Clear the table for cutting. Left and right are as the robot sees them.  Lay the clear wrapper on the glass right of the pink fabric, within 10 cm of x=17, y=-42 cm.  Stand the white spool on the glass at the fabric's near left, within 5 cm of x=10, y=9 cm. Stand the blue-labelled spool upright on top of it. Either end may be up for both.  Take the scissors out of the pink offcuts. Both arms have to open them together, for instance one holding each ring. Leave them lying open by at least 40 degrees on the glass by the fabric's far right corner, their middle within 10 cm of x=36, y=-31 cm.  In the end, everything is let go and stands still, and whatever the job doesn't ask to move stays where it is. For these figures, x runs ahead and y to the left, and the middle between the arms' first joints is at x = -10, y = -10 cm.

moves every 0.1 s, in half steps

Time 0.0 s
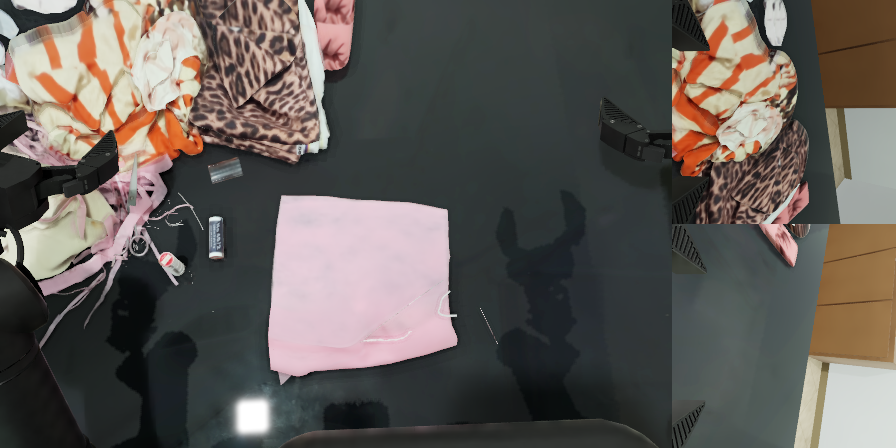C573 R587658344474556579595498532108e589653222 L419664334519558579597500477108e436658215

L506506487502510498500
L509512473504520496500
L511530445505534495488
L517538425507548493488e449482421
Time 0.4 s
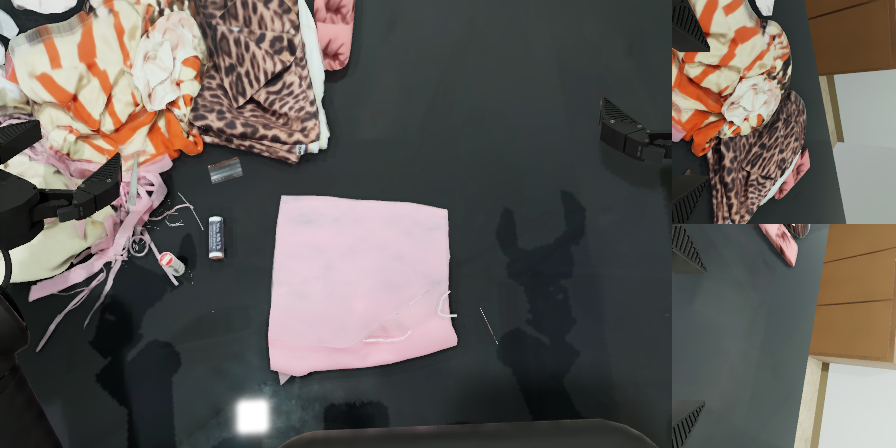C573 R587658344474556579595498532108e589653222 L424665327538552576590498457104e433658209

L512548411507554493481e435474422
L511552405507558493486
L517552407507560491482
L517550409507558491487
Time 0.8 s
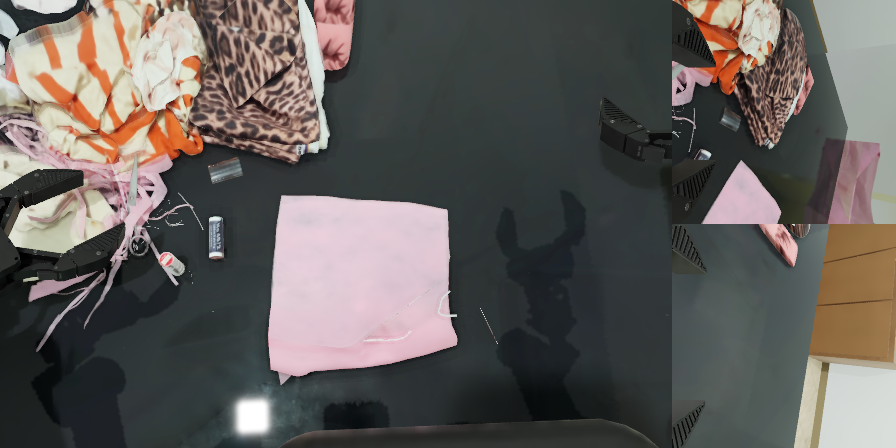C573 R587658344474556579595498532108e589653222 L429673309570544556563499422083e422653199

L516546415507556491484
L519544420505554491489e440472511
L514532445505538495490e445472510
L511528461500524498494
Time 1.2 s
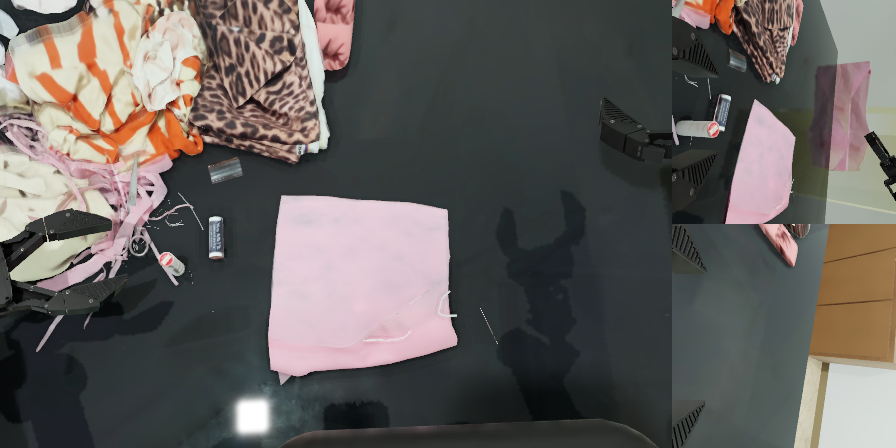C573 R587658344474556579595498532108e589653222 L432680295587538532535501406069e413649201

L509516479500512498500
L503504494e490494501
Le488492499
hold
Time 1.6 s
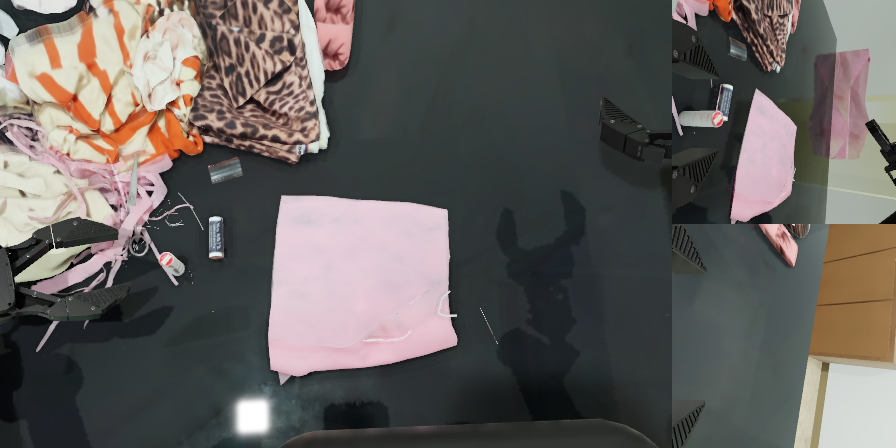C573 R587658344474556579595498532108e589653222 L433681294588538530532501405067e411648201

hold
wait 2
L510510501
L522520505
L538536506498500498490e494496501
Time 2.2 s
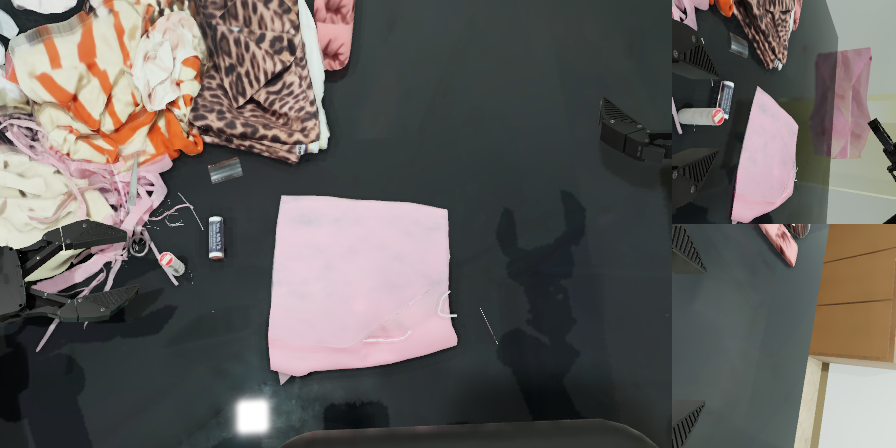C573 R587658344474556579595498532108e589653222 L436684294588537530532501405066e412648201

L547544510498500498490e493498505
L546544503496502500486
L541536507498502500491
L533520512500502500490
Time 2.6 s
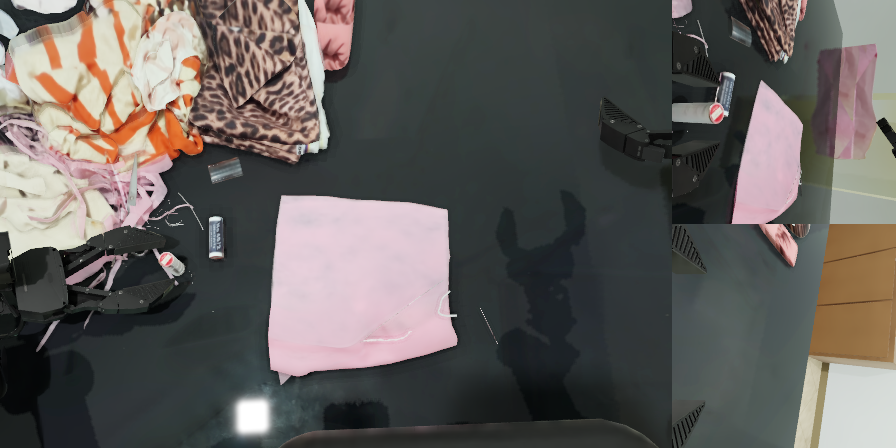C573 R587658344474556579595498532108e589653222 L444691296588537529531499405052e412649202

L527514511500500500493
L515506508500500500461e494496501
L506502503500500500463e490494501
L498502500500500500473
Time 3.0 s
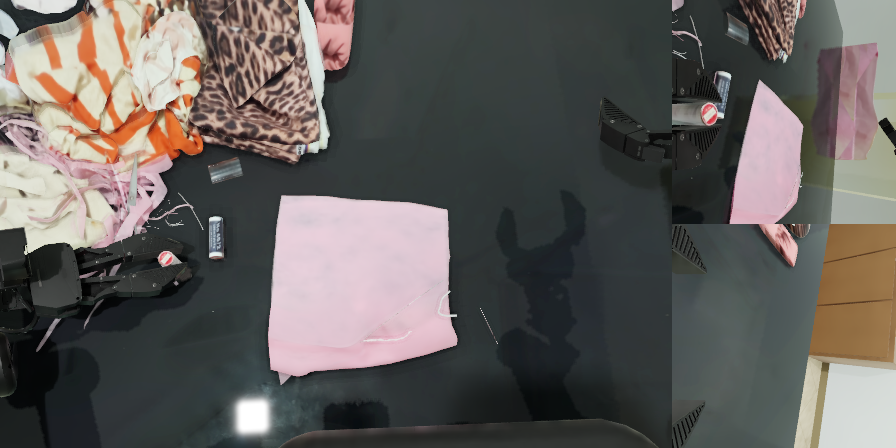C573 R587658344474556579595498532108e589653222 L447692297588537529531500405020e412649203

L500502498500500500489
L500502498500500500493
L500502498500500500493
L500502500500500500493
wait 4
L500482500
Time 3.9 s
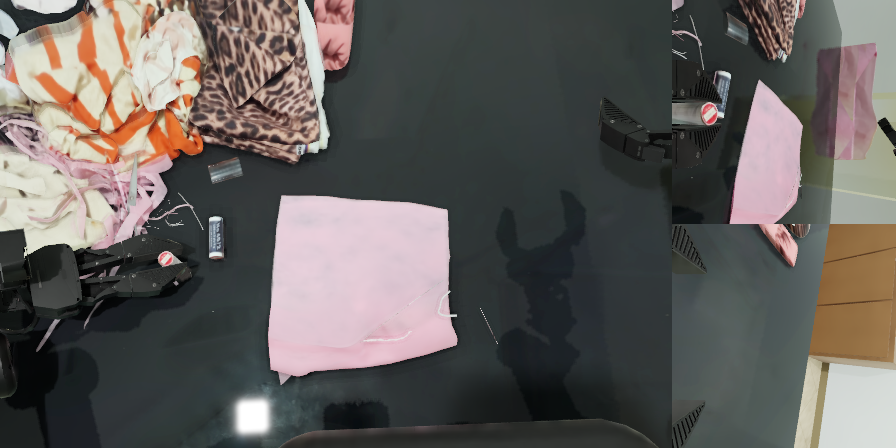C573 R587658344474556579595498532108e589653222 L447692297588537529531500405019e412648203

L500464500
L506446487502504500490
L511440473502506500490
L532466433502514502490
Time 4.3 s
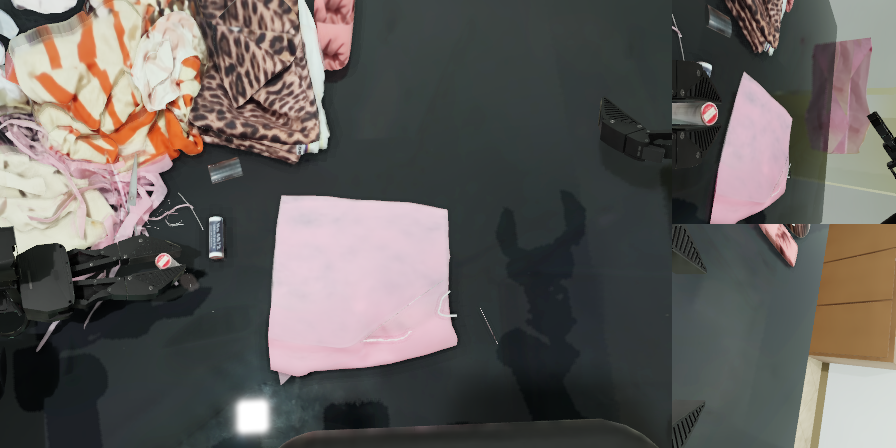C573 R587658344474556579595498532108e589653222 L449684292589537526528499404019e410646197

L548490401502522502490
L559506378500526500490
L559508374502526500490e496468431
L551512393502522500490e490468446
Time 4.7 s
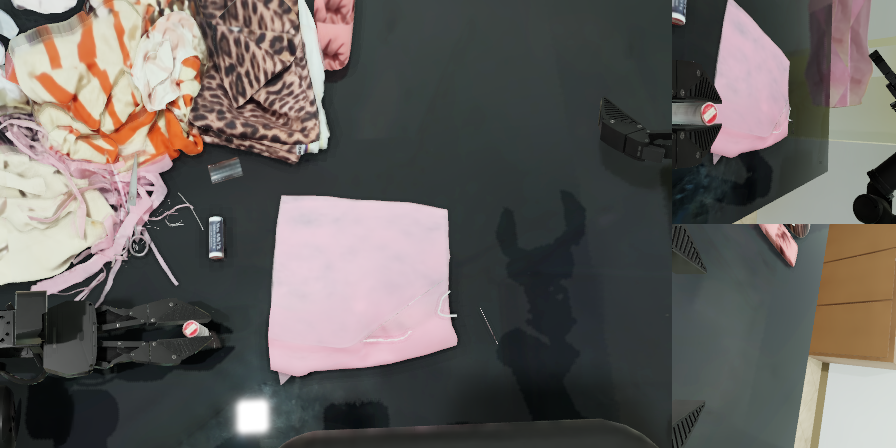C573 R587658344474556579595498532108e589653222 L460685270592538511512500401019e411642185

L541514412500518500490
L524524452500510500490
L511534479
L502530496
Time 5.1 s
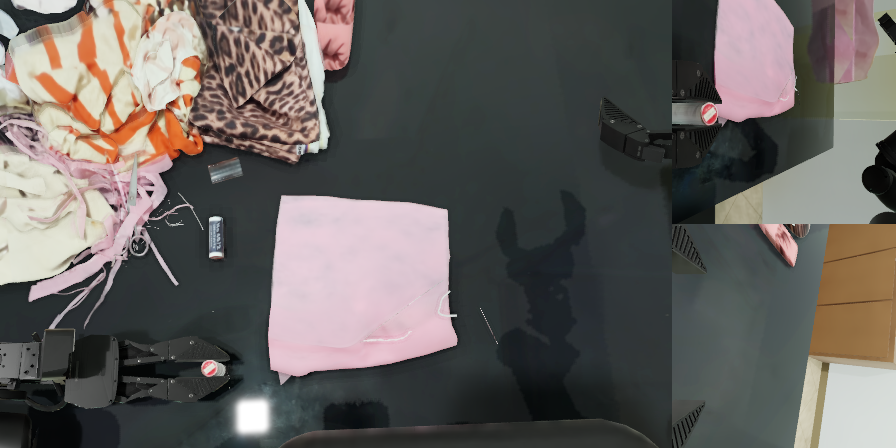C573 R587658344474556579595498532108e589653222 L464691261592538505506500400019e411641182

L502520502e490500513
L500506504502500500530e487496509
L498504500500500500530
L500500500500500500524
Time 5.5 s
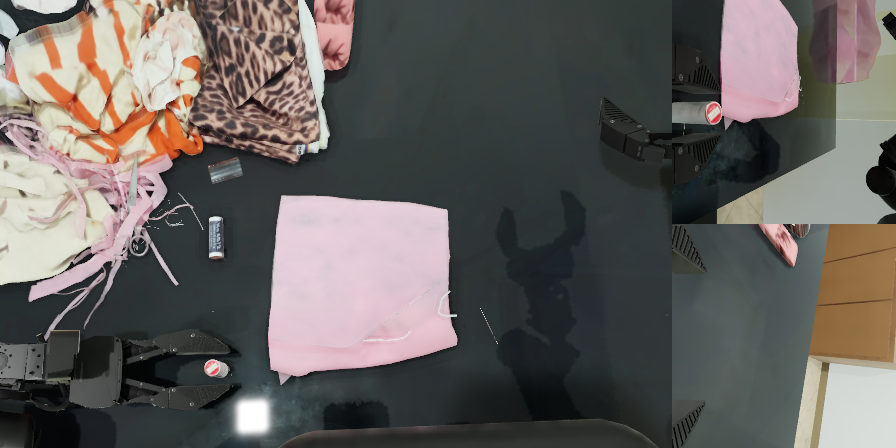C573 R587658344474556579595498532108e589653222 L464693261592538506506500400042e410641183

L500496502500500500510
L500494502
L500494502
hold
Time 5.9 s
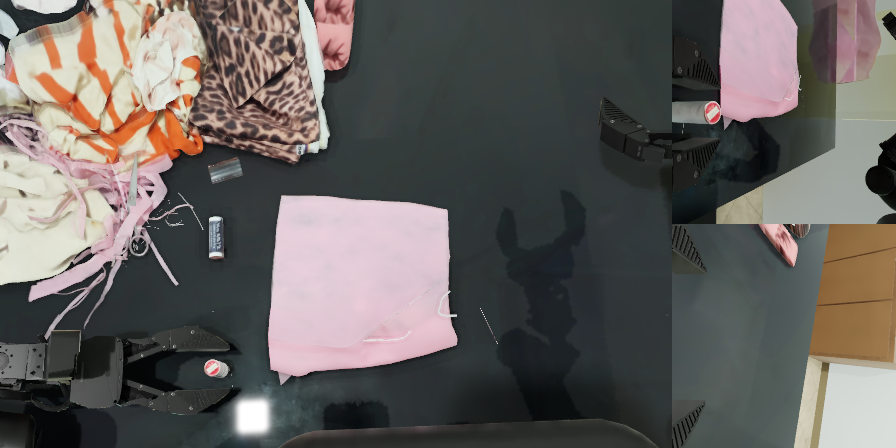C573 R587658344474556579595498532108e589653222 L464693261592538505506500400048e410641183

hold
hold
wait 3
L488488499
L474476499
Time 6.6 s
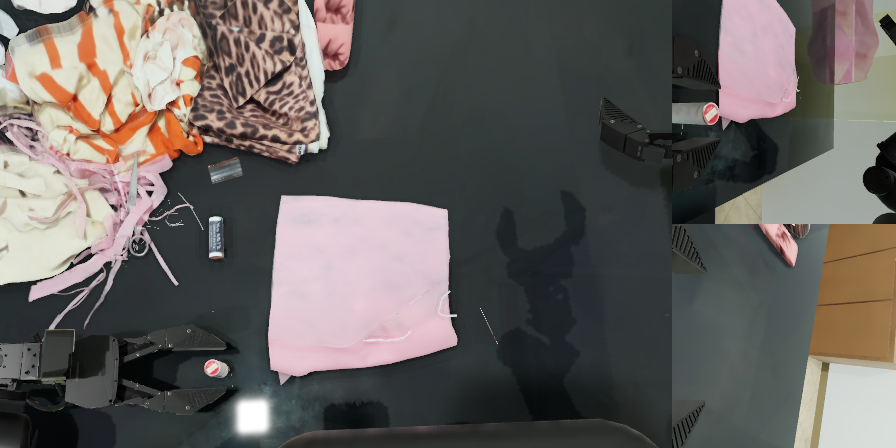C573 R587658344474556579595498532108e589653222 L463691261593538506506500400048e409640183

L461462504498500502500
L454454511496496504500
L467464526484482516500e460450479
L483480538471468527500e463444470
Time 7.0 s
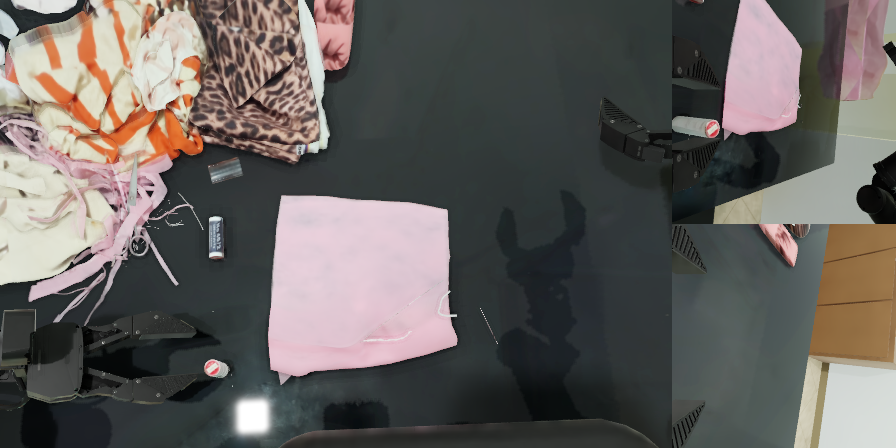C573 R587658344474556579595498532108e589653222 L455685265590542510514494401048e404634181

L497482544466462532500
L498482550464460534500
L500482554466462534500
L504484555468464531500
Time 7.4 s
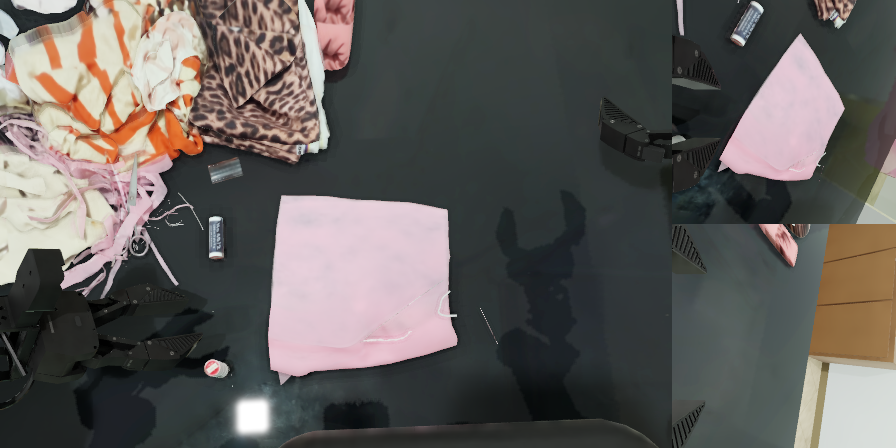C573 R587658344474556579595498532108e589653222 L454683276570569519549473417048e397628182

L506484539482480520500
L507488541479478522500
L502496553468464529500
L504482565470462531500
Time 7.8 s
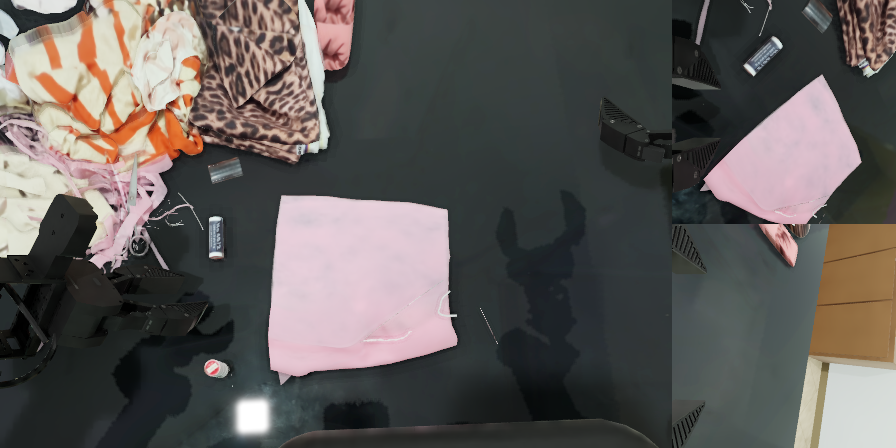C573 R587658344474556579595498532108e589653222 L454682283555582518568469434048e395633199

L508488549479474522500e449458641
L490500551468464532500e444426667
L487502561457452543500e441388694
L481500574443440554500e463388715
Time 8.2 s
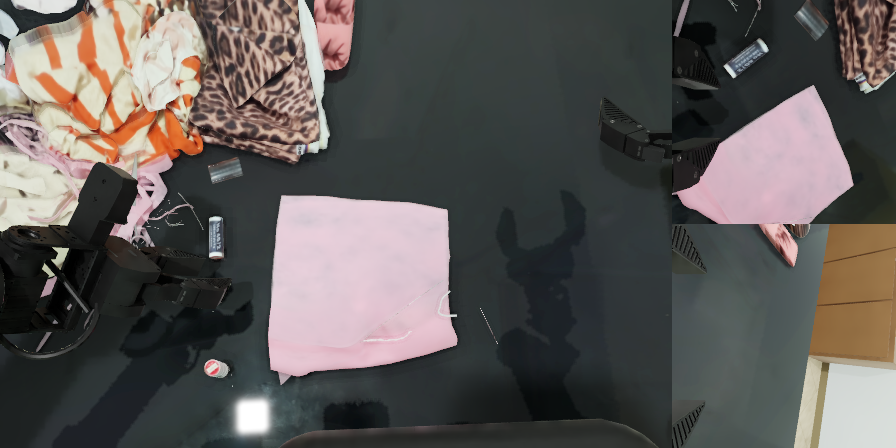C573 R587658344474556579595498532108e589653222 L461684290548586516576468443048e391629216

L466502587432426565500e490398724
L440510596421412575500e518408728
L418518597411406586500e540416724
L399528591402404593500e558408722
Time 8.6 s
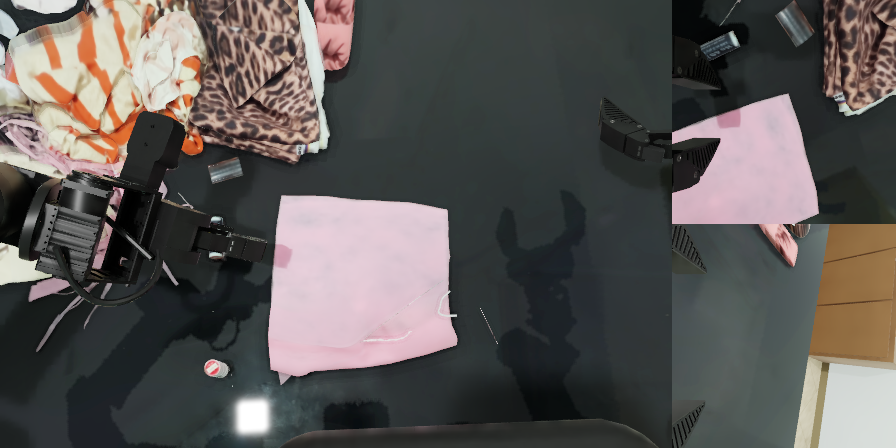C573 R587658344474556579595498532108e589653222 L470683302538592511589467468048e392624237

L391532570407418590500e558404696
L389528549418436581500e553402663
L402516529444458562500e536422609
L431504518473478539500e518452554
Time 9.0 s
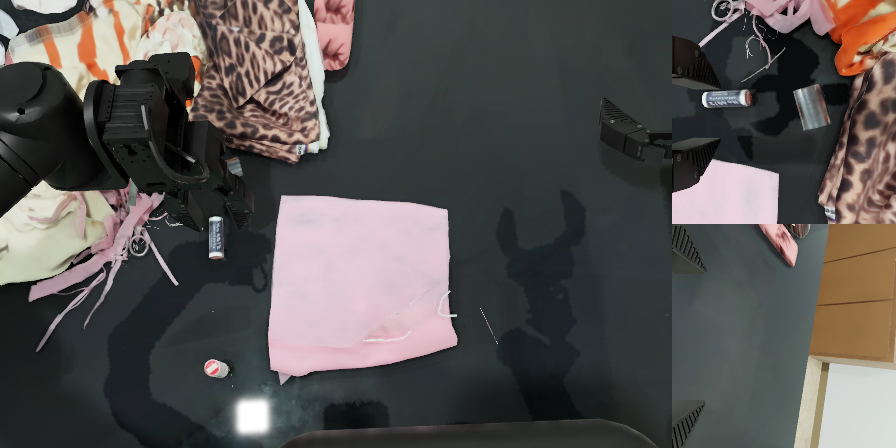C573 R587658344474556579595498532108e589653222 L458687309505598481600496506048e399614259

L473500511494494513500
hold
hold
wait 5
L499516490500500500491
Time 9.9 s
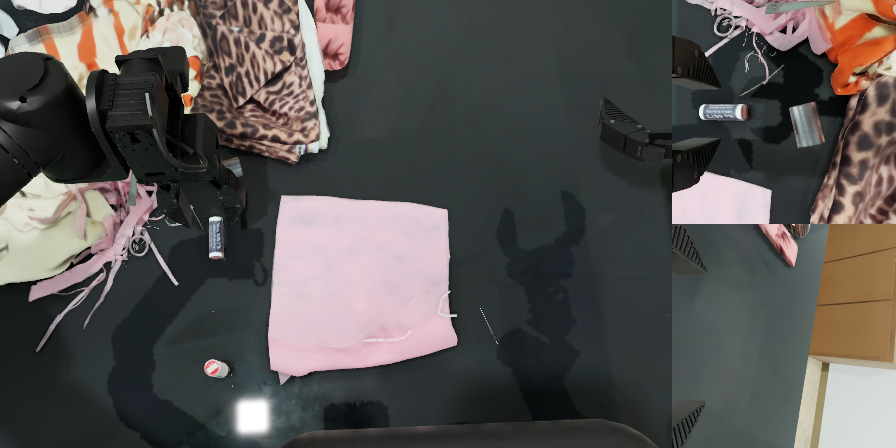C573 R587658344474556579595498532108e589653222 L456688309502598479600499507047e399612260

L500532480502500500491
L499544476500500502488
L501546478498500502492e496492500
L499544488500500500495e499484508
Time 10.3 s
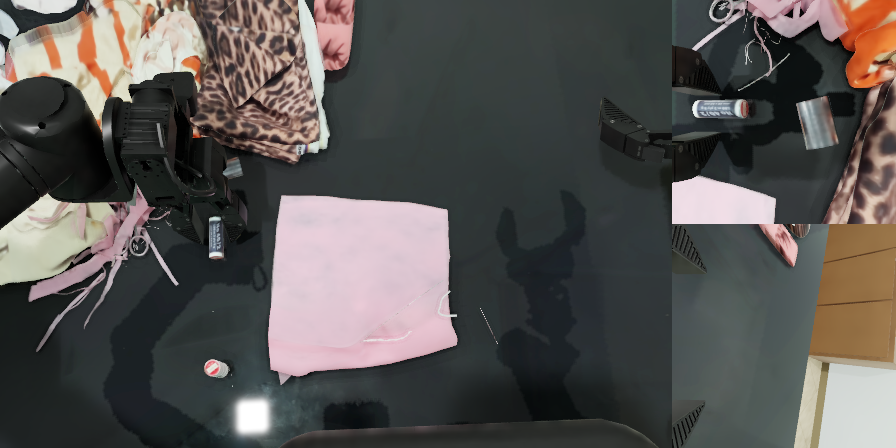C573 R587658344474556579595498532108e589653222 L457696306502598479600499507035e399613259

L492536497
L492528501
L498524500
L498516498498500502475
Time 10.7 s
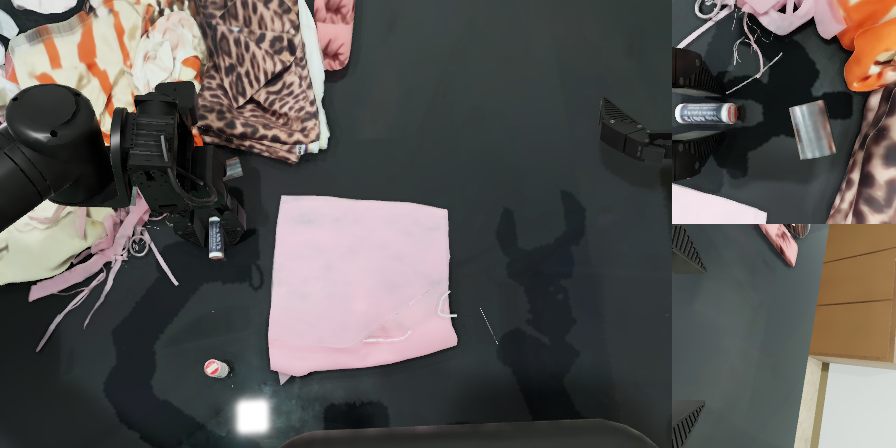C573 R587658344474556579595498532108e589653222 L456700306501598480600500507032e399612260

L500508496498500502475e501492506
L500502498500498500481e498488504
L496502500500500500492
L496502498500500500492
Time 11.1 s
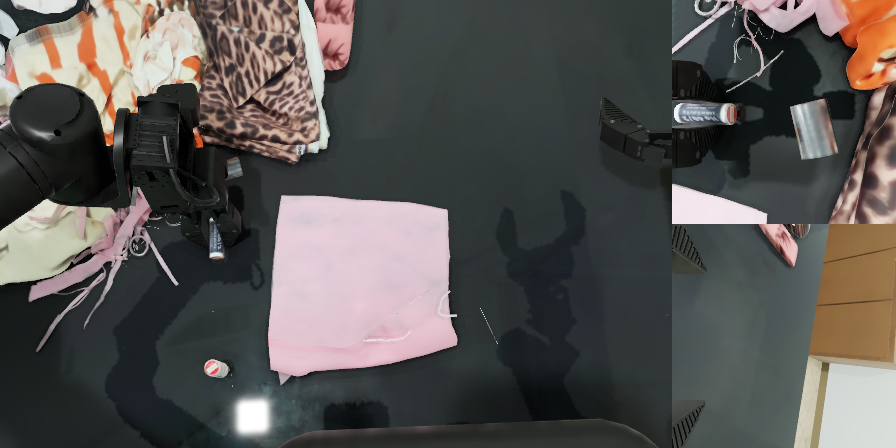C573 R587658344474556579595498532108e589653222 L456701306502598479600500507019e399611261

L498502500500500500492
hold
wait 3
L500484500
L500468500
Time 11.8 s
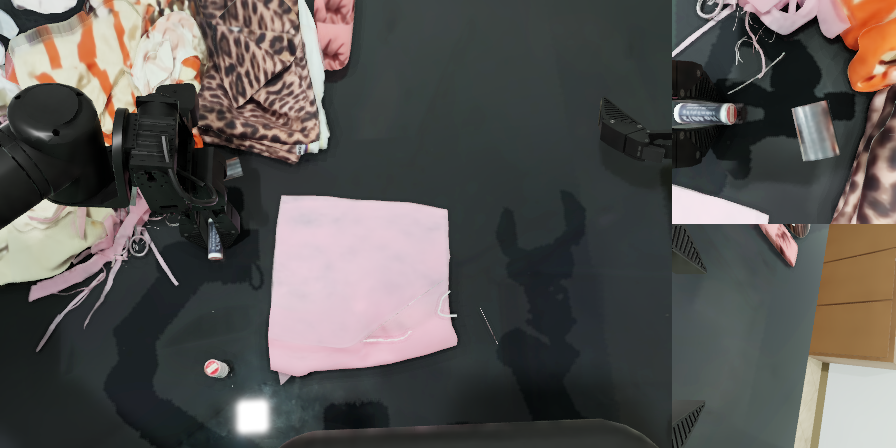C573 R587658344474556579595498532108e589653222 L456700305501598479600500507019e398610260

L501446494502502498490
L503434488506504497490
L506444483520516484490e452458462
L511458477531528473490e442460441
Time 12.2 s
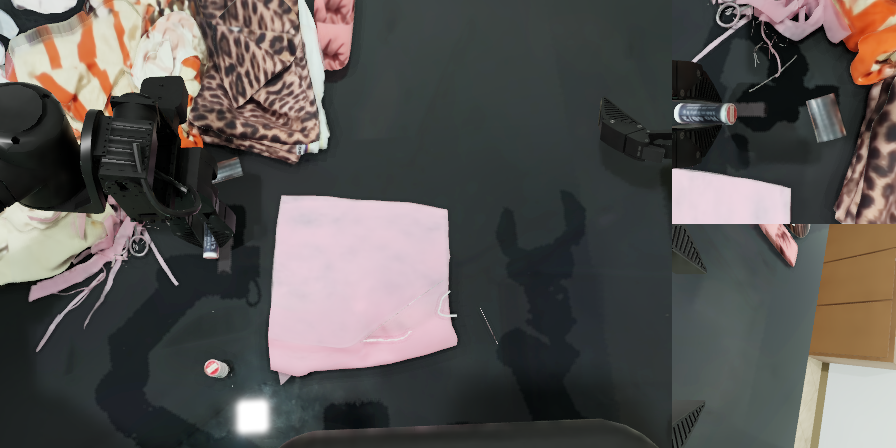C573 R587658344474556579595498532108e589653222 L456690303507599489600492499019e391605254

L502468462534536470490
L510470453536538466490
L508472449536538466490
L511472445536538466490
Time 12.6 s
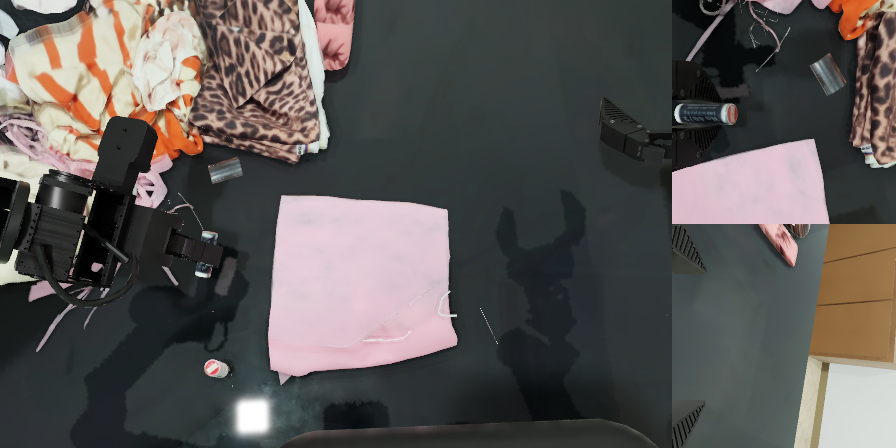C573 R587658344474556579595498532108e589653222 L457685295531595511591474469019e380598235

L511472445536536466490
L513472443536536466490
L513474441536538468490
L511478437534536468490
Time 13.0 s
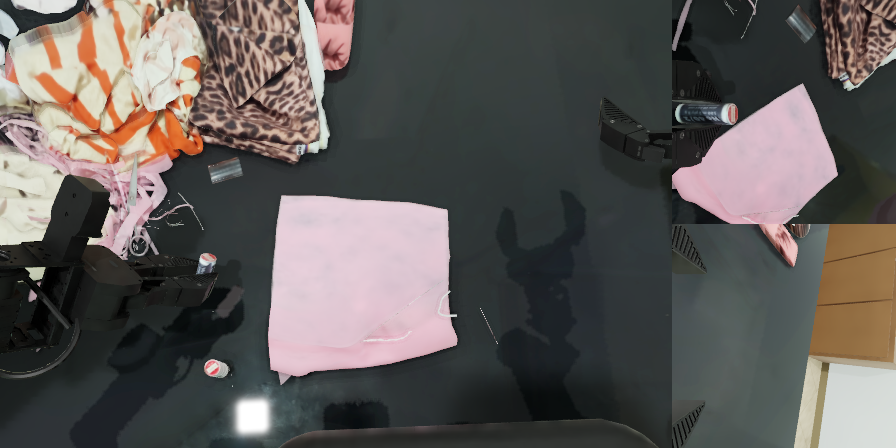C573 R587658344474556579595498532108e589653222 L458679288553581523574469441019e375588215

L511482439532536466490
L507486440532536466490
L503494444532534468490
L498498445532532468490
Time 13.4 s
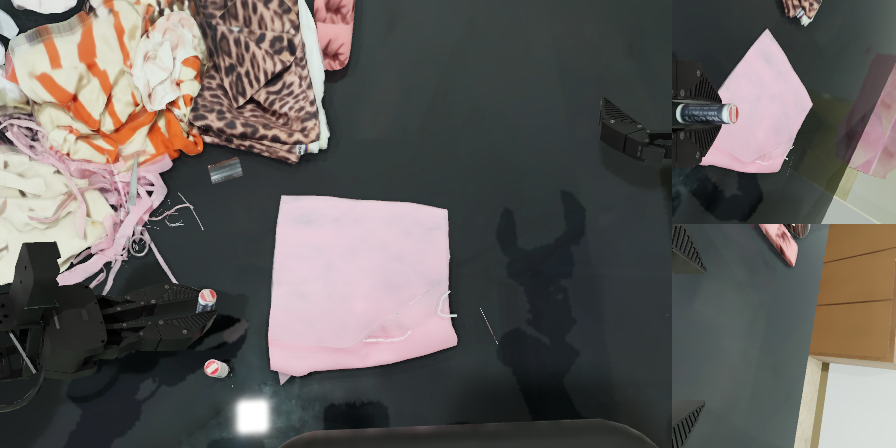C573 R587658344474556579595498532108e589653222 L461674276580555523543475413019e376586207

L501504444534534466490
L499510443534534468490
L496518447532532471490
L495518453531530473490
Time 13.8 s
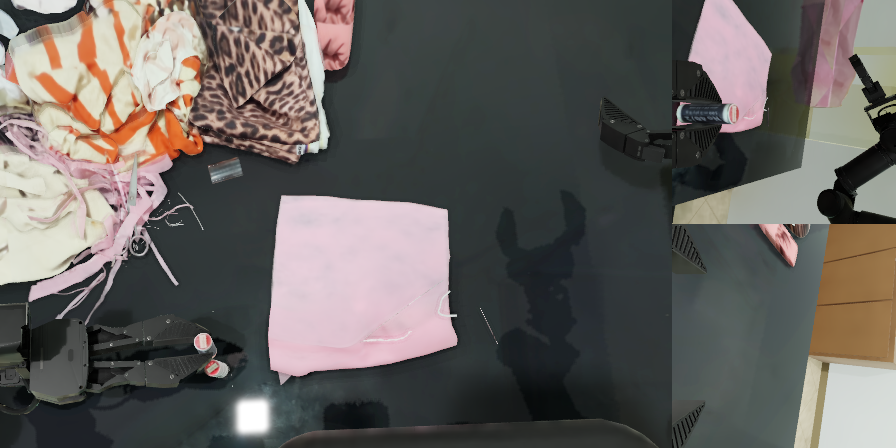C573 R587658344474556579595498532108e589653222 L462674265595529512515492401019e376597215

L496518465520520480490
L497516477512512487490
L497508492507506495490
L498504500
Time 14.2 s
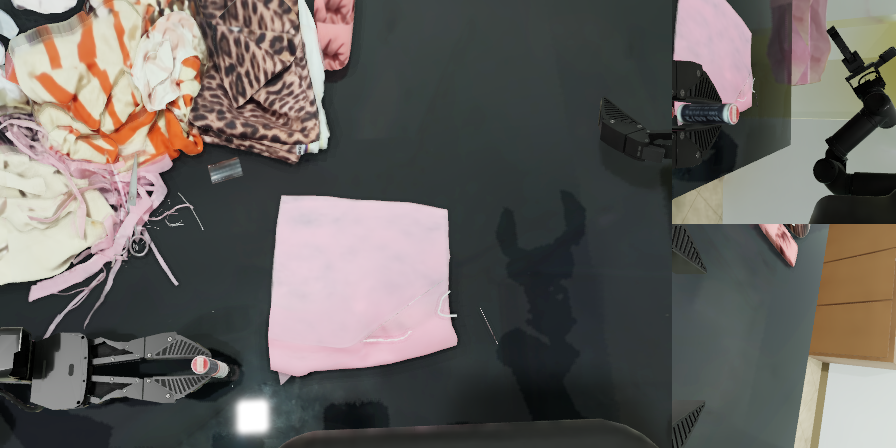C573 R587658344474556579595498532108e589653222 L462676261598521506506500400019e379605221

hold
hold
hold
L500508504
L500518504
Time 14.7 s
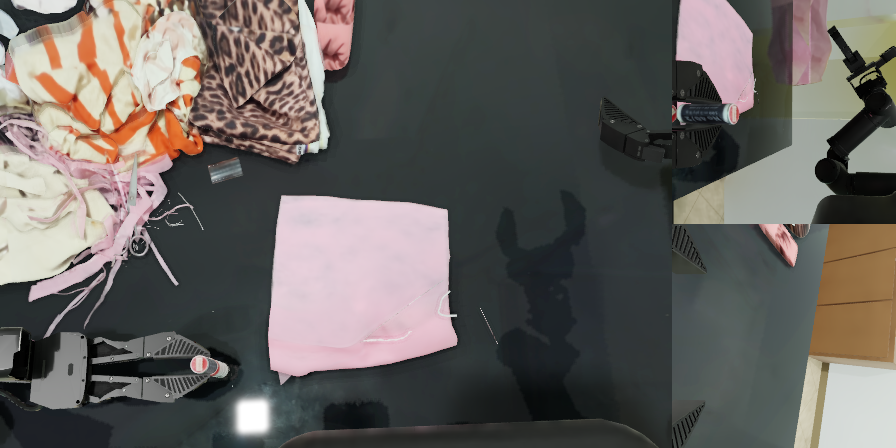C573 R587658344474556579595498532108e589653222 L461677261598521506506501400019e379606222

L500520502
L498518502
L498512502
L500510502
